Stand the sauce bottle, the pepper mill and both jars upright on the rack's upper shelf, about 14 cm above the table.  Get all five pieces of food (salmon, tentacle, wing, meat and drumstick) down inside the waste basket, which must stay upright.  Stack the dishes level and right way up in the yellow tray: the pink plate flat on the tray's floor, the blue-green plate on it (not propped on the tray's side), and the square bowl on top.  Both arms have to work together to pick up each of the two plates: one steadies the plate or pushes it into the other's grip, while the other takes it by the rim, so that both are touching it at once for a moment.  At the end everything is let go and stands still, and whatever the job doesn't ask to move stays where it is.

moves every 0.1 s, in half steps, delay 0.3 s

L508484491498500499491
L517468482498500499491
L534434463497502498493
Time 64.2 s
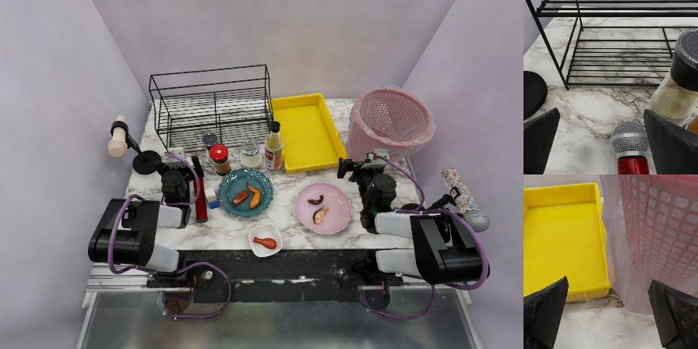C560 R585680372495504600600500505088 L432688372479511597598503520087

L552406451497502498500
L570408439491502496500
L578422434481500497500
L578482441471498497500
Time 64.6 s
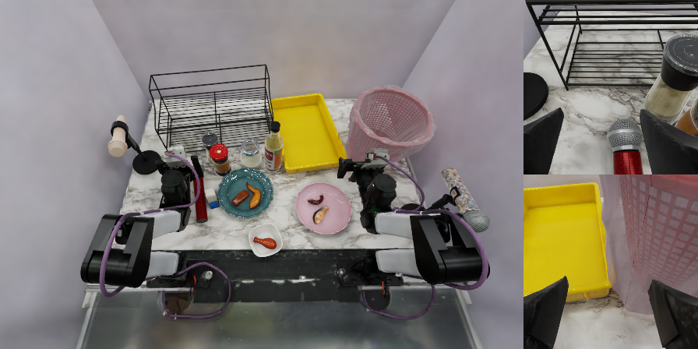C560 R585680372495504600600500505088 L436679368481510598598502518079

L572532450466494501500
L561562459466490504500
L552572472473488504500
L542556485486488500500
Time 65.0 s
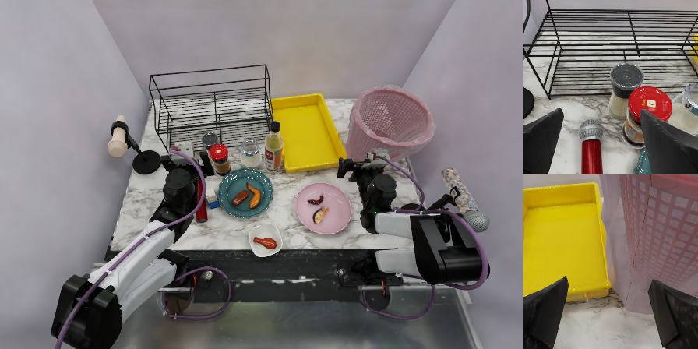C560 R585680372495504600600500505088 L452664360488511599599498512079

L532538495495488497500
L527524499500490493500
L519510503504492491500
L517506504506494492500
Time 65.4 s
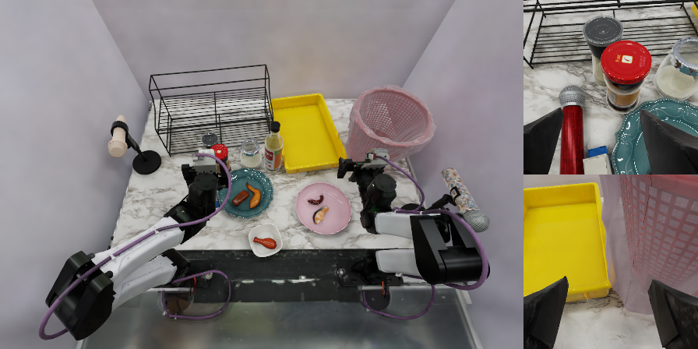C560 R585680372495504600600500505088 L461678356487526596599505512079

L516504506506494492500
L517508504504496493500
L517510504504496493500
L515508503504498493500
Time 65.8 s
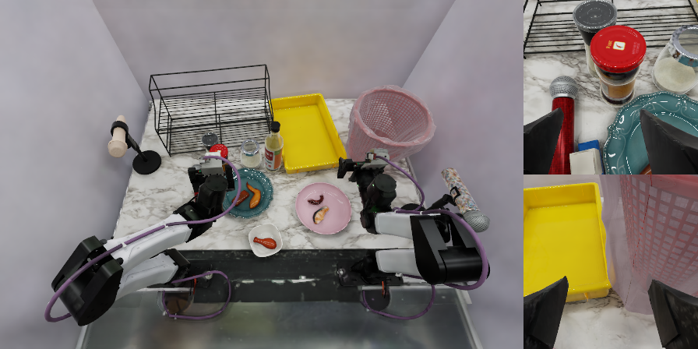C560 R585680372495504600600500505088 L464681356485527595599504514079

L512508503504498493500
L513510502503498495500
L510510499
L508508498
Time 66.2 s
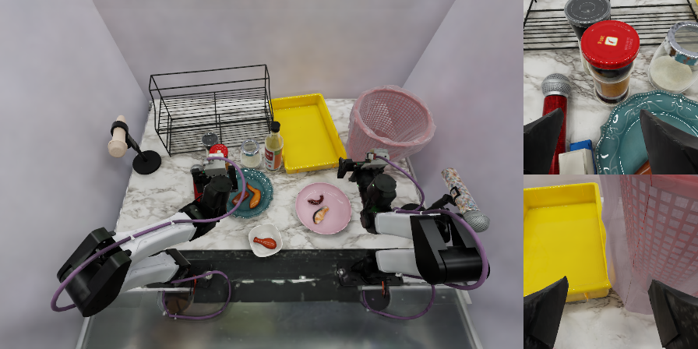C560 R585680372495504600600500505088 L466683357485527595599503514079

L503502499
hold
hold
hold
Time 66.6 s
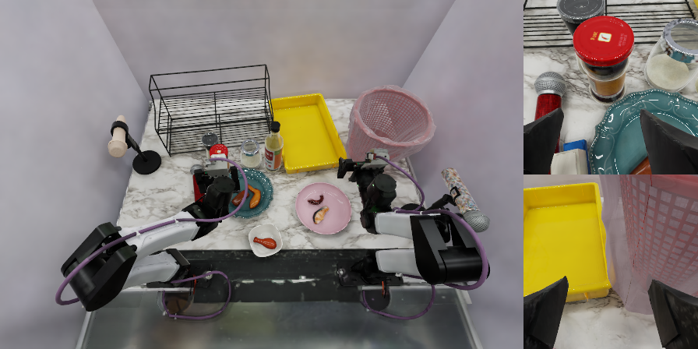C560 R585680372495504600600500505088 L467684357486527595599502514079

hold
hold
hold
hold
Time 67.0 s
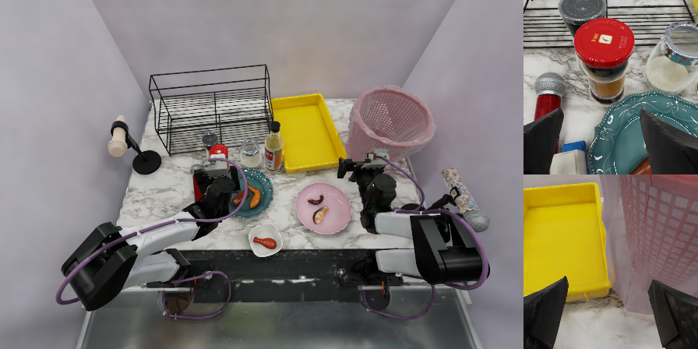C560 R585680372495504600600500505088 L467684357485526595599501515079

hold
hold
hold
L499512512497500501500
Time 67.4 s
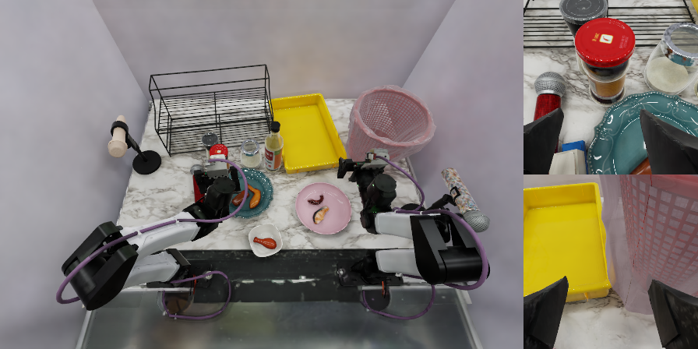C560 R585681372495504600600500505088 L467684357485526595599501516079

L498522525493500500500
L495534550491500499500
L496534570491502496500
L505514568496504492500
L515494570502508489500
L519480566505508489500
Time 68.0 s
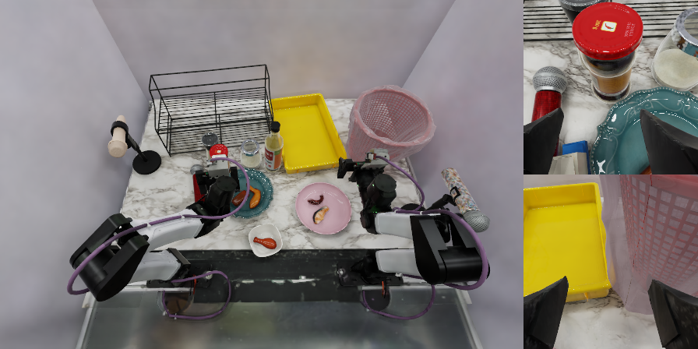C560 R585681372495504600600500505088 L464692360481532593598506518079

L514480565506508492500
L510482557505508496500
L508484549505508496500
L510482543504508498500
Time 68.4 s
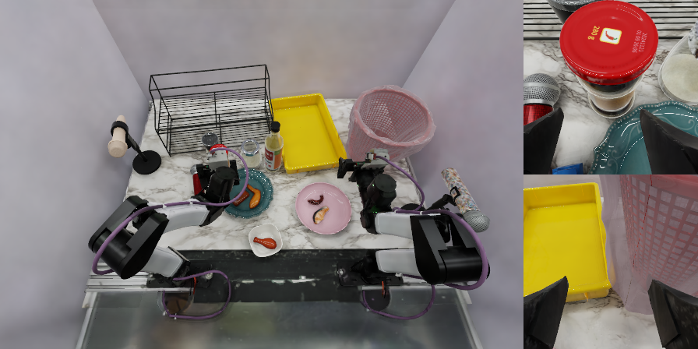C560 R585681372495504600600500505088 L465694368481534592598503519079

L508480542506508499500
L509478540506506499500
L506480538506506499500
L506480538506506499500
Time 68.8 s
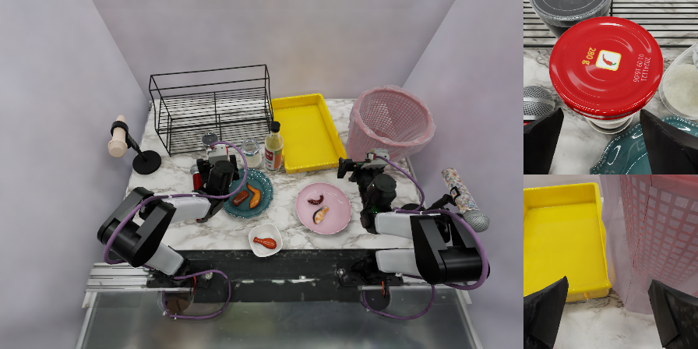C560 R585681372495504600600500505088 L464695372482535592598502518079

L504480537506506499500
L506478531506506499500
L508478524506506499500
L508478520506506499500
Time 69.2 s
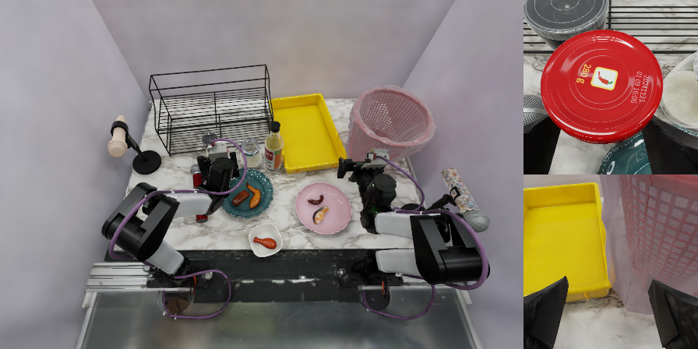C560 R585681372495504600600500505088 L464696375482535592598502518079

L508478520506506499500
L508478520506506499500
L505480518504504498500
L504486512
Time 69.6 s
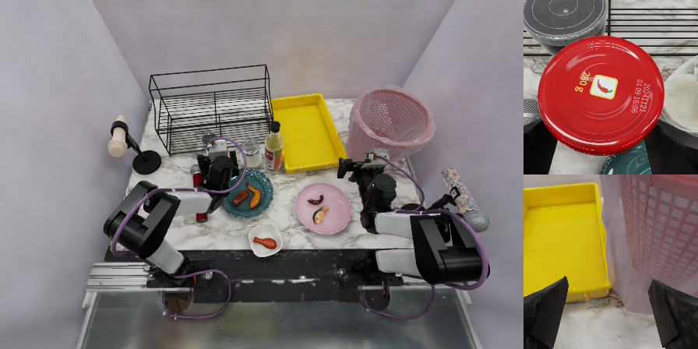C560 R585681372495504600600500505088 L464696376483534592598502518079

L502496504
hold
hold
hold
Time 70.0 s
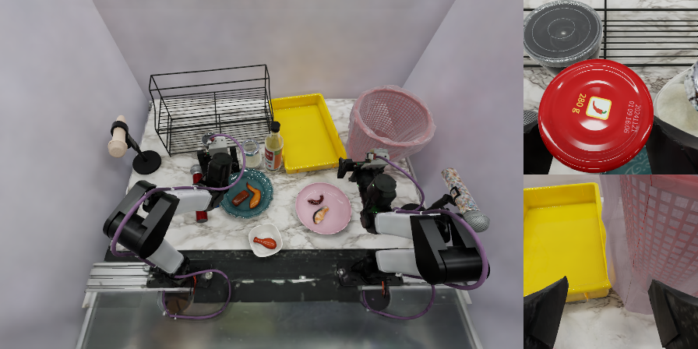C560 R585681372495504600600500505088 L465693379485532593599500516079

hold
hold
hold
hold
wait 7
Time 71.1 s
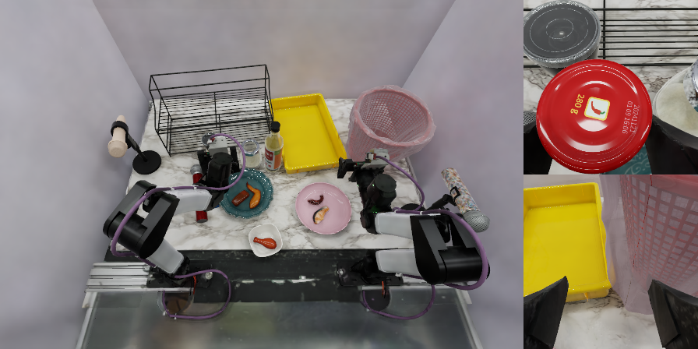C560 R585681372495504600600500505088 L465693379485533593599501516079

L500500500500500500460
L500500500500500500460
L500500500500500500460
L500500500500500500460
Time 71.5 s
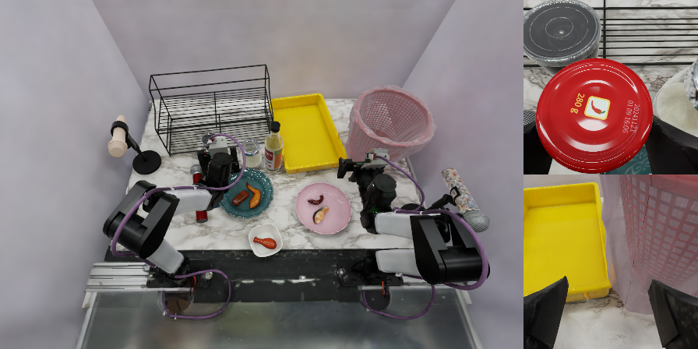C560 R585681372495504600600500505088 L465693378485533593599501516070

L500500500500500500460
L498500499500500500460
L502478501506500499490
L503458502511498495490
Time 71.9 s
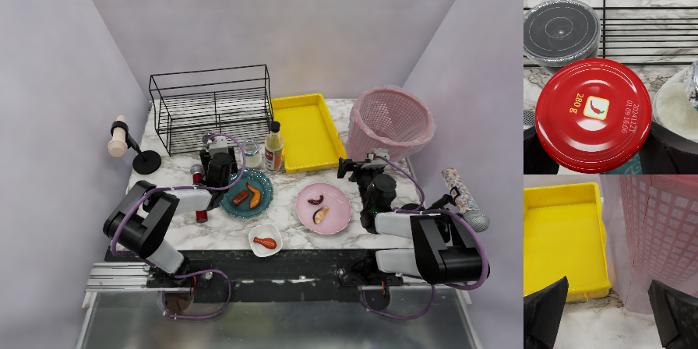C560 R585681372495504600600500505088 L465693379485533593599501516064

L505416496514498493490
L504376493520496492490
L505334489520496492490
L512340503527498489490
L517320504528498487490
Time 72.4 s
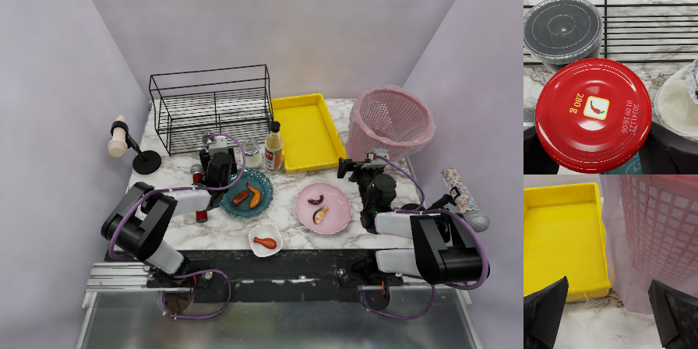C560 R585681372495504600600500505088 L464692376484537592599503516064

L509318504522496488490
L504358501516494494490
L500338500516494494490
L498330499516494494490
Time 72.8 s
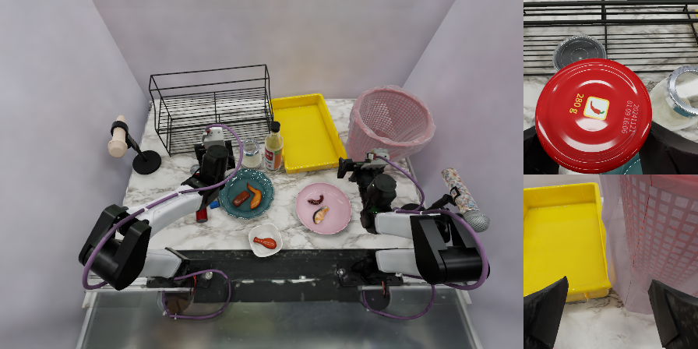C560 R585681372495504600600500505088 L465676374486534593599502514064

L497358501513494494490
L496336499517494492490
L495346497517494492490
L494348494514494493490
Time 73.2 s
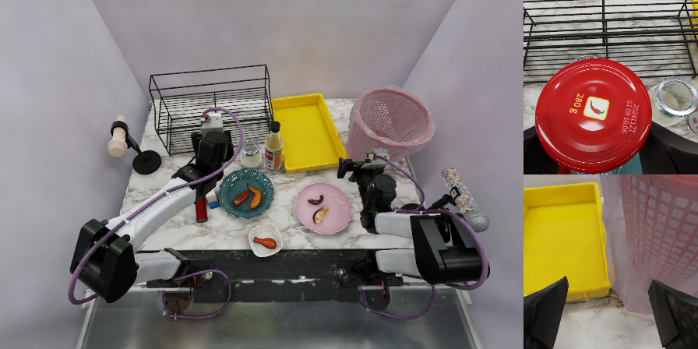C560 R585681372495504600600500505088 L465661373486537592599504513064

L497372498518494491490
L497402501518494491490
L499434502518494491490
L499444502517494492490
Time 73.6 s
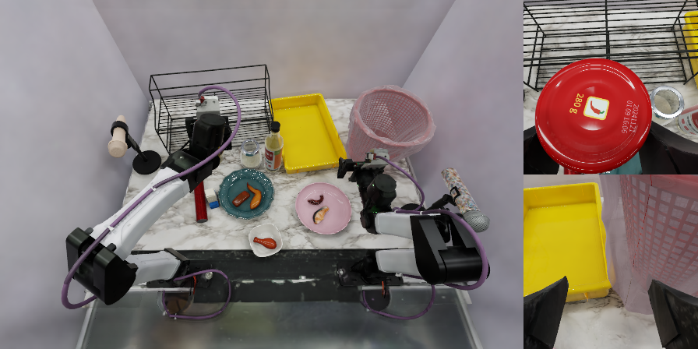C560 R585681372495504600600500505088 L465647373486538592599504513064

L502436508522494488490
L504430512525494488490
L504430512525494488490
L501434513525494488490
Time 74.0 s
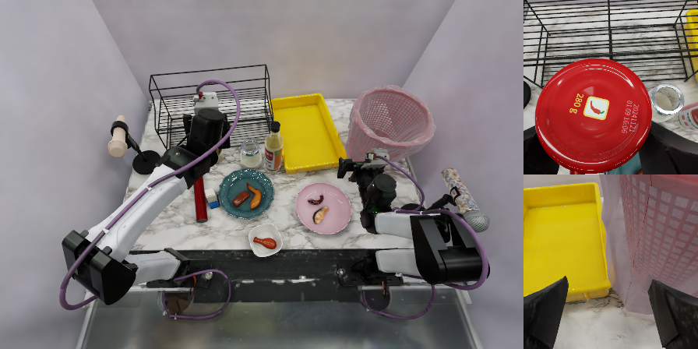C560 R585681372495504600600500505088 L464647371485541590599507513064

L501446510521496490490
L500464507514498493490
L501482506508500496490
L504496505
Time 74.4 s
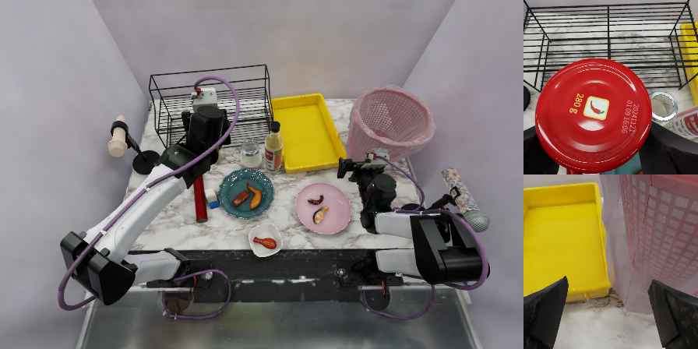C560 R585681372495504600600500505088 L465641372484534593599502516064

L503504502
L502508501
L502510501
L502510501
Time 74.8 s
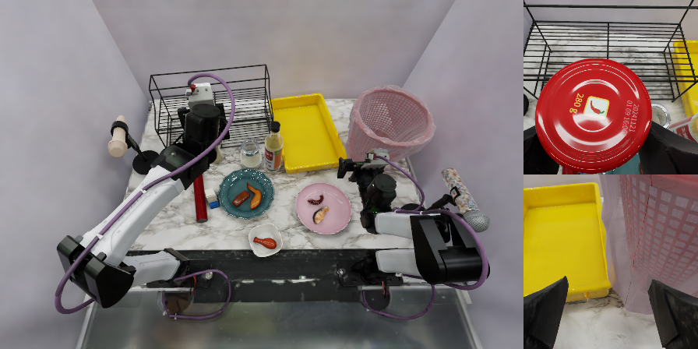C560 R585681372495504600600500505088 L465637373484530594599499517064

L502510501
L502510501
L503510499
L503508499
L503508499
L500508500
L500508500
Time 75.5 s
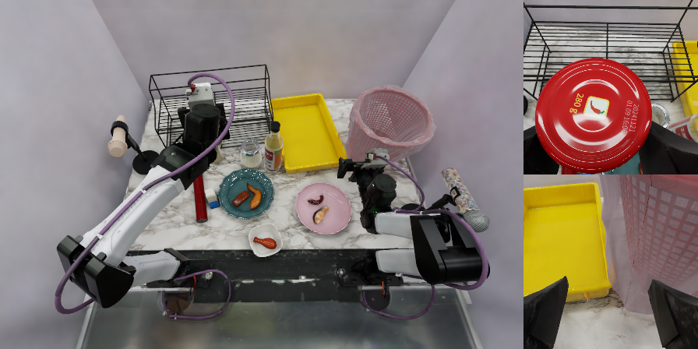C560 R585681372495504600600500505088 L465637373485530594599499516064

L500508500
L500508500
L500508500
L482508512
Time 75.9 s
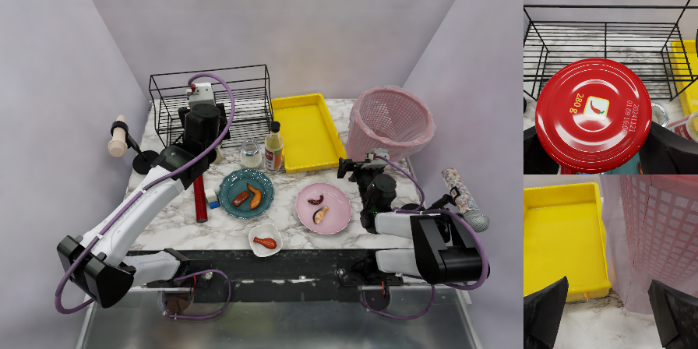C560 R585681372495504600600500505088 L465638373486530594599499515064

L466508523
L443506539
L429504551
L432504558499504504490
L439500563499510504490
L445492564501512503490
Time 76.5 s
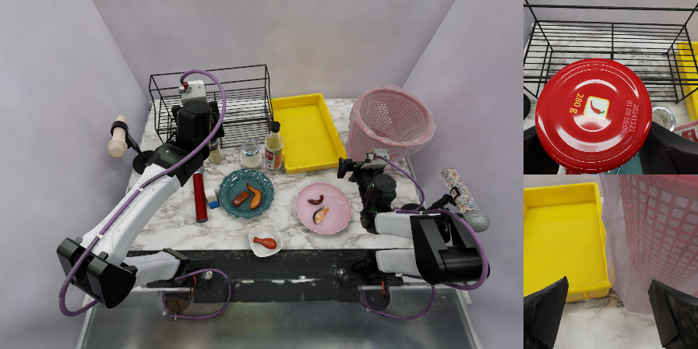C560 R585681372495504600600500505088 L457638376483532593598498519064

L444480566503514502490
L465466551509514501490
L464458553513514502490
L460458555513514502490
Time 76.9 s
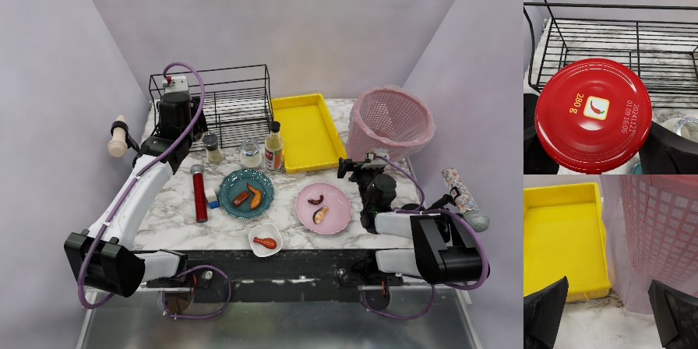C560 R585681372495504600600500505088 L444644384481538591598501520064

L450458568512512501490
L459460557513510502490
L455462556512510503490
L458462556512512503490
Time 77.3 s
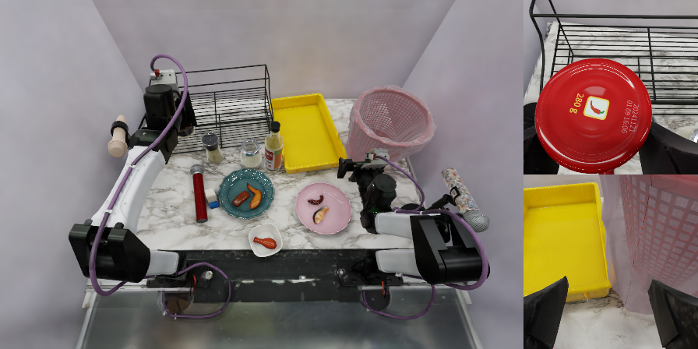C560 R585681372495504600600500505088 L436643390484539591598500517064

L450458568512514503490
L460460555512512503490
L467468564512508503490
L483472575512510503490
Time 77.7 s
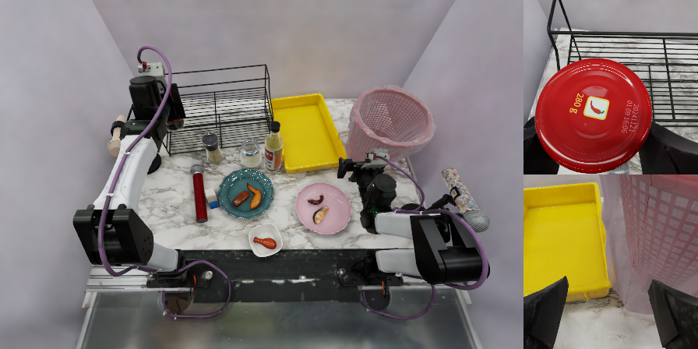C560 R585681372495504600600500505088 L427643398484539591598500517064

L495468572512512503490
L500490560512510503490
L504512541512508503490
L503502528512506503490
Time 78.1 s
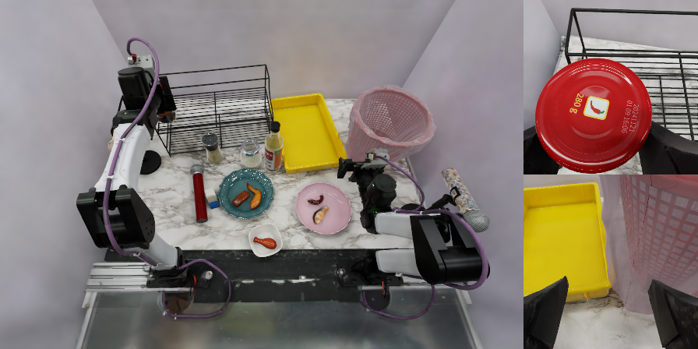C560 R585681372495504600600500505088 L421644407484539591598500517064

L502516523512506503490
L503528517511506502490
L504534512508506503490
L504522512508506503490
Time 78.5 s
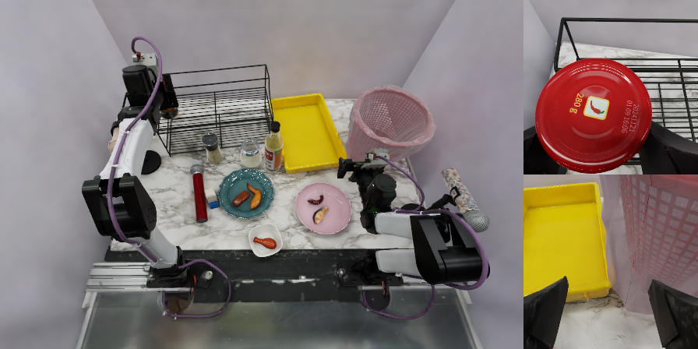C560 R585681372495504600600500505088 L421648410485538591599500516064

L503508514511506502490
L503498517512506503490
L503500514512506503490
L502506511511506502490
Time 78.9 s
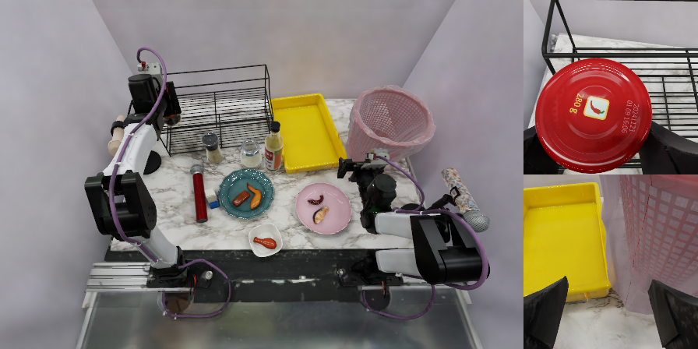C560 R585681372495504600600500505088 L421655410485539591599500516064

L503508509509506504490
L503508509508506503490
L503508509508506503490
L504508508506506502490
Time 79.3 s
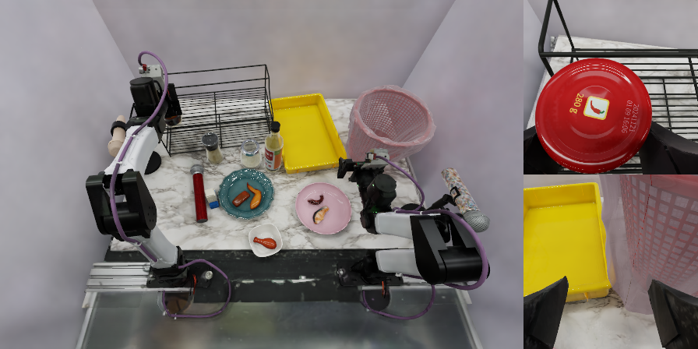C560 R585681372495504600600500505088 L421657411485537592599500516064

L503508507503506502490
L504508505
L504508505
L504508505
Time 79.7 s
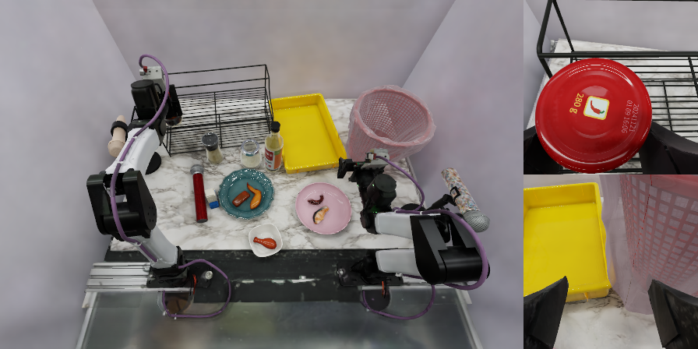C560 R585681372495504600600500505088 L421657411485535593599500516064

L504508505
L504508505
L503508502
L502508501
L501506498
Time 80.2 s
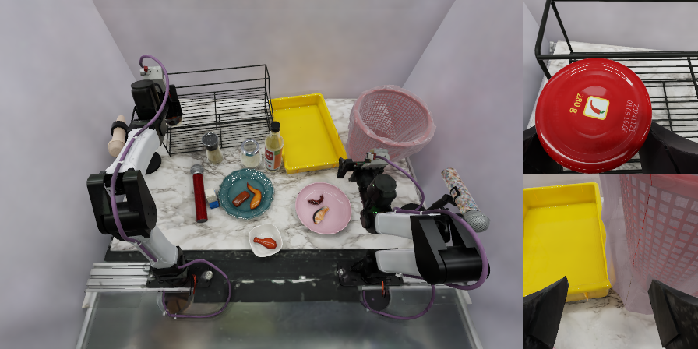C560 R585681372495504600600500505088 L421657412487534593599500514064

L499506497
L499506497
L499506497
L499506497
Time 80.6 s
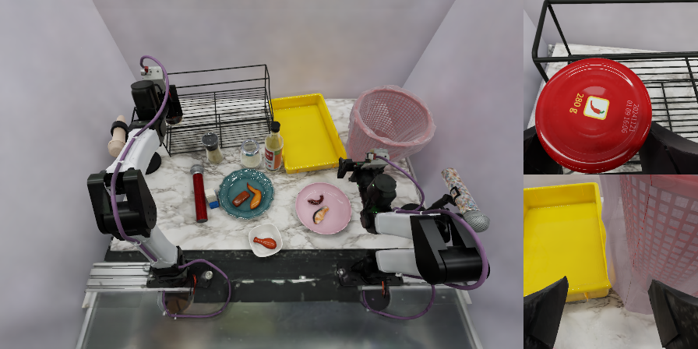C560 R585681372495504600600500505088 L421657412488533593599501513064

L499506497
L499506497
L499506497
L499506497
L499506497
L499506497
L499506497
L499506497
L499506497
L499506497
L499506497
L499506497498498499520
L499506497498498499520
L499506497498498499519
L499508497
L499508497
L501508496
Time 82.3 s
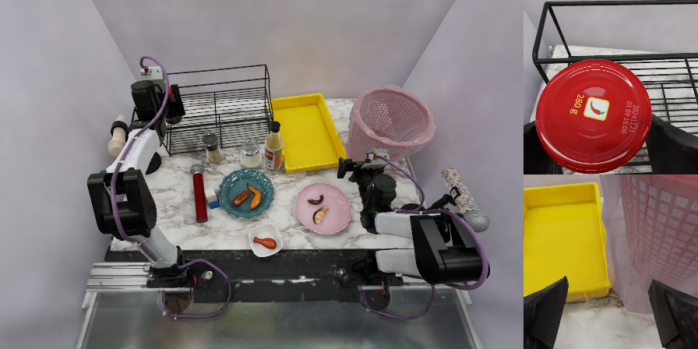C560 R585681372495504600600500505088 L421657412488532594599501513083

L501508496
L502504475
L506500456
L510494427
L514470411
L515454409507500500500
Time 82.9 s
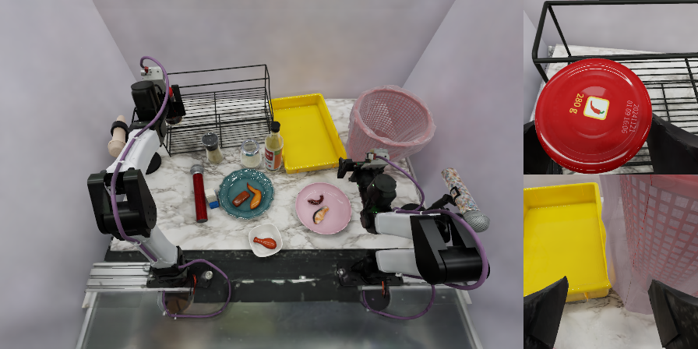C560 R585681372495504600600500505088 L421659411488534593599501513083

L533462419508508498495
L551484431506514499495
L567506439504520498500
L589516454504528498500
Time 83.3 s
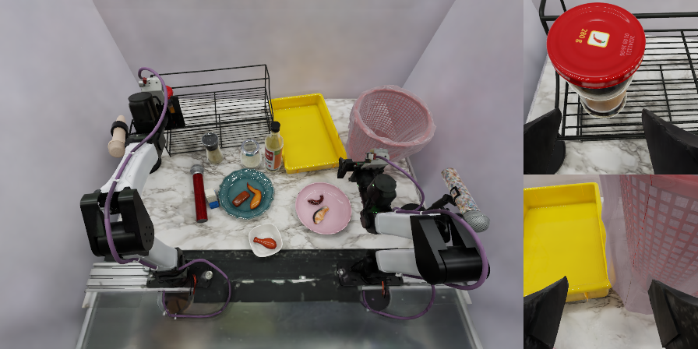C560 R585681372495504600600500505088 L423656397487533594599501513083

L601514464509532497500
L606504475514534497500
L581492487514528497500
L580488489515528496500
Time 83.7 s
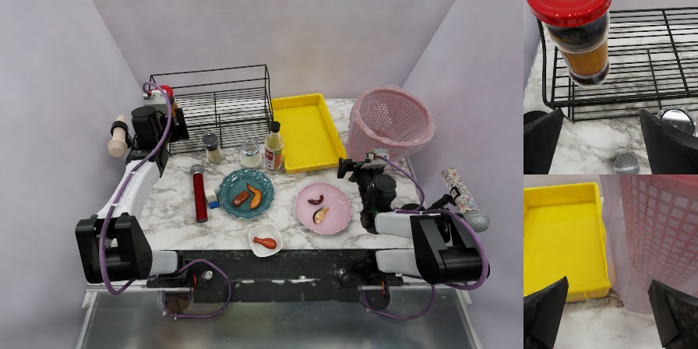C560 R585681372495504600600500505088 L432660388495535594600500505079

L581486487517528497500
L597496478517534497500
L582494482514528497500
L580490484515528496500
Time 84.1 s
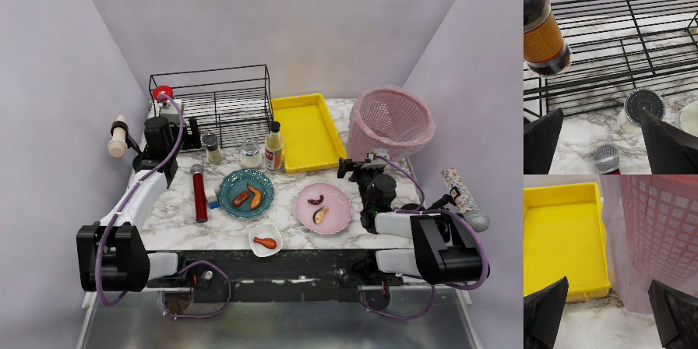C560 R585681372495504600600500505088 L443663385506532595600499494079

L582488485515528496500
L597496478516534494500
L580492481515528496500
L580492481515528496500
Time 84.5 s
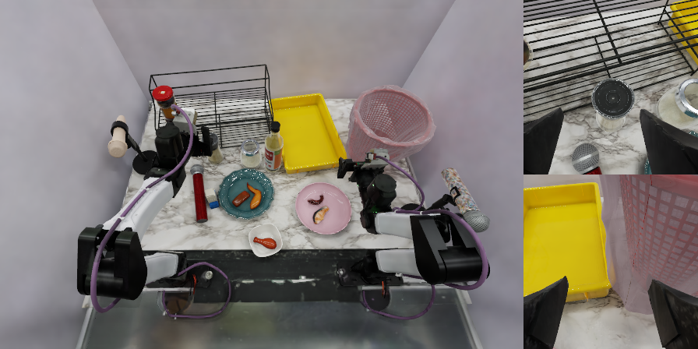C560 R585681372495504600600500505088 L453666382517530594598498482079

L583490481516528494500
L599492475516534494500
L580494481513528494500
L580496481513528494500
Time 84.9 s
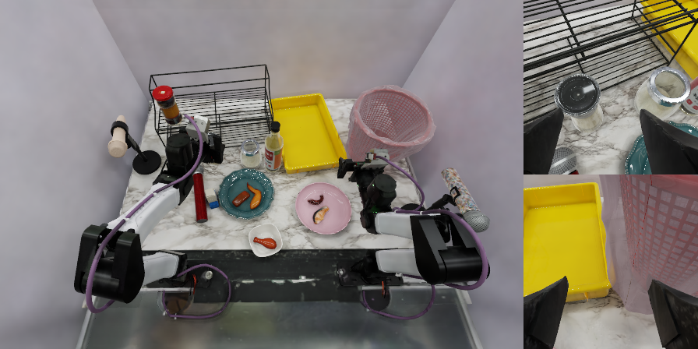C560 R585681372495504600600500505088 L464669378529527592596498471079

L582500482513528494500
L597512474512534496500
L579512479509528497500
L577510479509526497500
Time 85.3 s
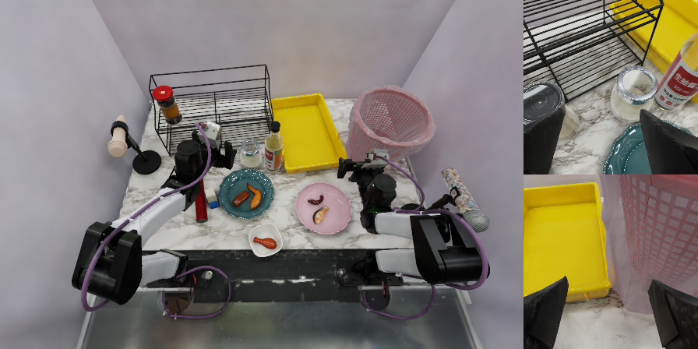C560 R585681372495504600600500505088 L475670375540521589591498459079

L572504483511524495500
L577504482511526495500
L571508480509526497500
L553502485508520498500
